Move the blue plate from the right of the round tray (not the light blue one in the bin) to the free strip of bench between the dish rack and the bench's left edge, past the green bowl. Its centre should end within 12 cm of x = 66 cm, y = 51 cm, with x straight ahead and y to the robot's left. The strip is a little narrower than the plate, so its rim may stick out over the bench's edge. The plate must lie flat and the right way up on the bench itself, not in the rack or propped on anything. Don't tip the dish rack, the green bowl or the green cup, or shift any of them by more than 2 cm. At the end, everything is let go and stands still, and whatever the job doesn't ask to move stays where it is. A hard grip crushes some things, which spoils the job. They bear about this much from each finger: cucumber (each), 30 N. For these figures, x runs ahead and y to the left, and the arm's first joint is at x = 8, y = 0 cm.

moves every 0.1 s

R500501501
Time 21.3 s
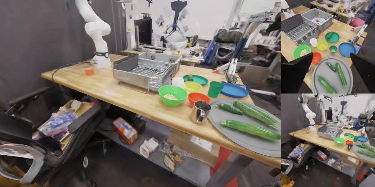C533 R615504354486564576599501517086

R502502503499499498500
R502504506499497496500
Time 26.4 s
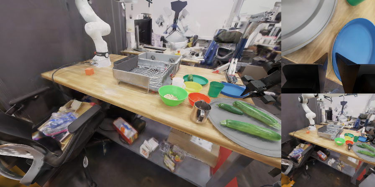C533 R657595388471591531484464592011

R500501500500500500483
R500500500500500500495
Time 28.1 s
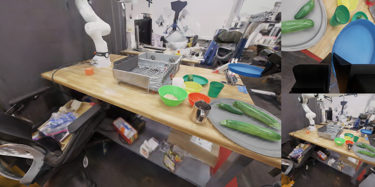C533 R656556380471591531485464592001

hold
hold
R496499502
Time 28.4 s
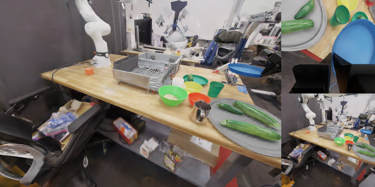C533 R656556380471591531485464592001

R487499506500498500500
R473498511500497499500
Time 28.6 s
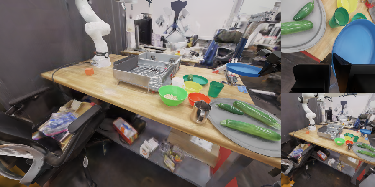C533 R653556382470591530483464592001

R458497516500495498500
R444498517499494498500
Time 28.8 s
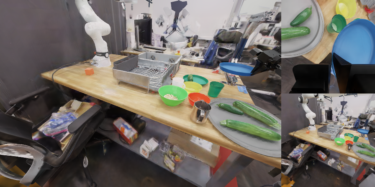C533 R643556385471591529479464591001

R432496518499493498500
R421496515500492498500
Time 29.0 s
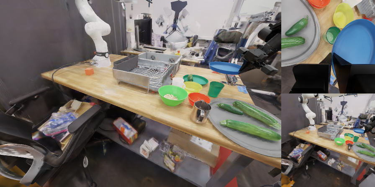C533 R629555388470592527474465590001

R411495510500491498500
R402495503501491499500
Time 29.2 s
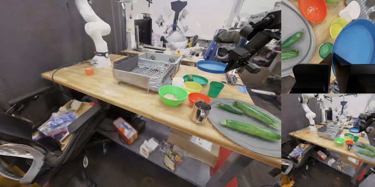C533 R610554390470592525467466588001

R397494495501491499500
R394494486501490499500
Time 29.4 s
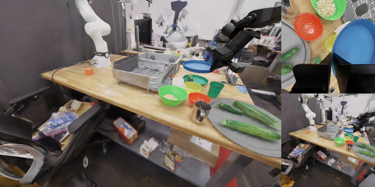C533 R589554388469592523461465585001

R392493477502490499500
R394493466502491500500
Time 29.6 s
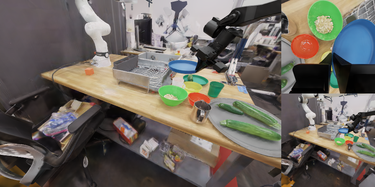C533 R568552383468592522455465582001

R400493458502491501500
R408493453502492502500
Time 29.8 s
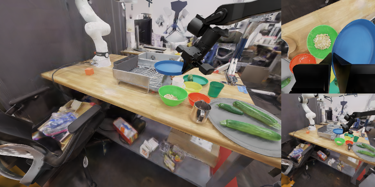C533 R548551374466592521450463579001

R418492451502493502500
R428494450502493502500
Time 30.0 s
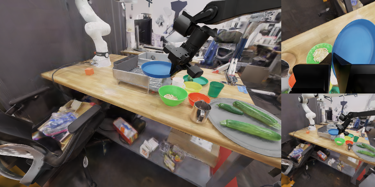C533 R532550363463591521447462575001

R441494453502494502500
R455496459501496502500
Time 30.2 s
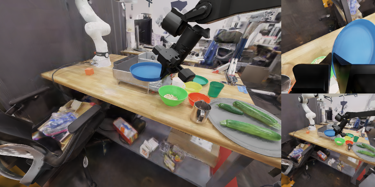C533 R521549354461590520444460572001

R467496468501497502500
R482497482
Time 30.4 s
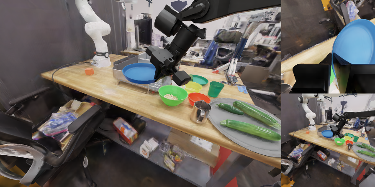C533 R515548348460590519443459571001

R494499494
hold
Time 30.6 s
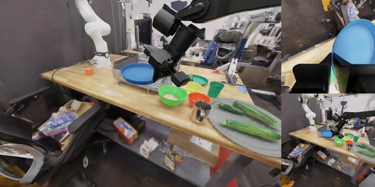C533 R514548347460589520443459571001

hold
hold
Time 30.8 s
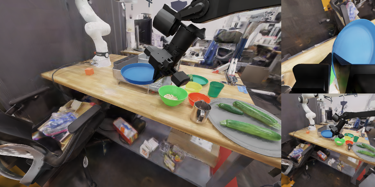C533 R514548347460589520443459571001

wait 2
R496508504
R487533511499501500500
